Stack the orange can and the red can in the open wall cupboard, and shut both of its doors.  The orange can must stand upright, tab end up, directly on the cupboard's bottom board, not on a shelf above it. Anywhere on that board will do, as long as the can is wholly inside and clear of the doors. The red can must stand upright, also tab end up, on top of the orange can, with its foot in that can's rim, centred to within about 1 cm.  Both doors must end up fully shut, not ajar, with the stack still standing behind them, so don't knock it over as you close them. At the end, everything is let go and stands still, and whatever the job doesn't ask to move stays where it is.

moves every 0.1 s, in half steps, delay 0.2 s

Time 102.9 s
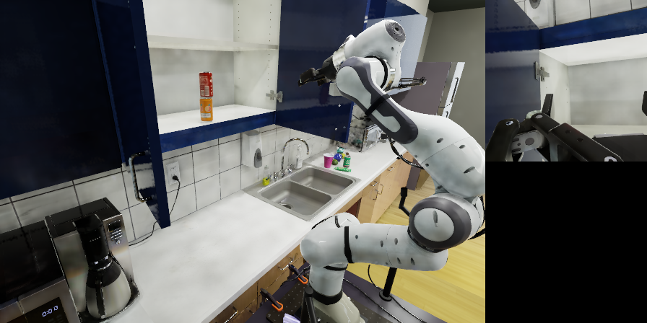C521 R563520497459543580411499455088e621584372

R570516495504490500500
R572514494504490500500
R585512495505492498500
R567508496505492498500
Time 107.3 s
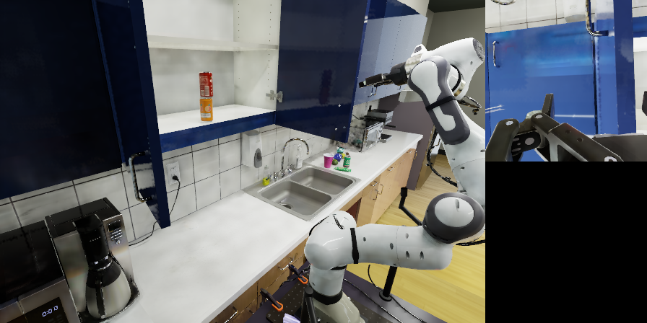C521 R623522512452534581414499449088e637593384

hold
hold
hold
hold
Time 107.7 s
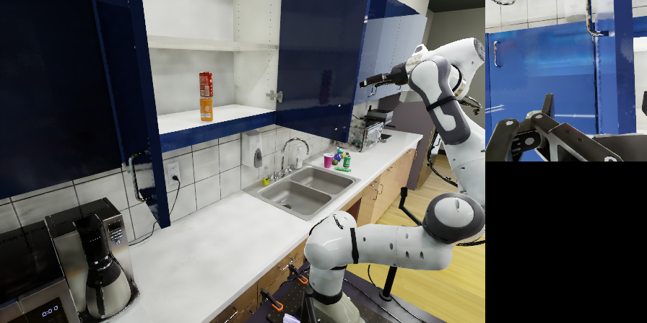C521 R623522512452534581414500450088e637593384

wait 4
R483504493500504500500
R468504484500508500500
R456502477500512500500
R450498470501516503500
R445498492501514503500
R443500517500512504500
R442500543502508505500
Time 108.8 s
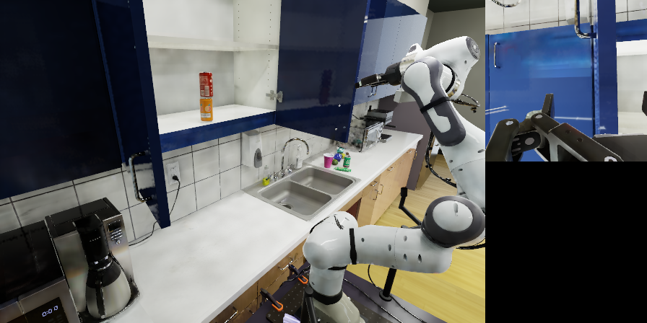C521 R617522509456535583412502453088e634592380

R442498558501506507500
R436496557502504505500
R434494552500504504500
R426490520502502505500
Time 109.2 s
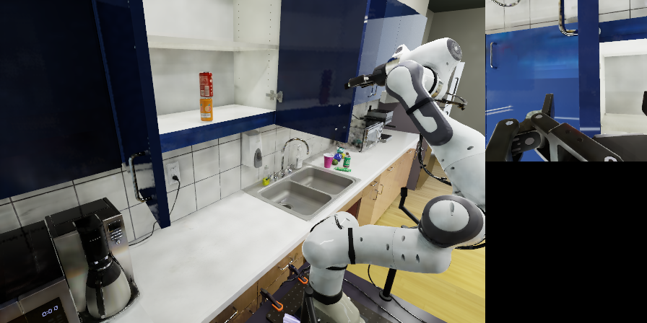C521 R609523513458536584411502455088e632590379

R420488488502502505500
R436486472502502505500
R429486457504500506500
R417490451504498506500
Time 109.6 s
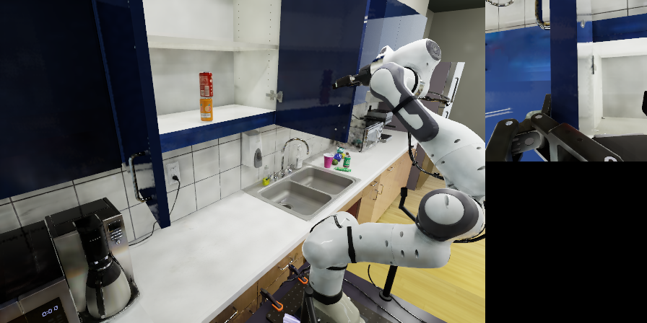C521 R599524518459537583411501455088e630587380

R412492447504496506500
R405494444504494506500
R402494445503492508500
R402496445503490508500
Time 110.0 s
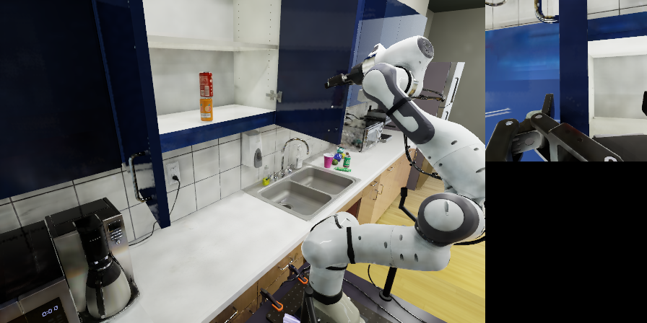C521 R589523512458537583411502454088e628587377

R426496455503492508500
R427494458505492509500
R422492458505492509500
R411490453505492509500
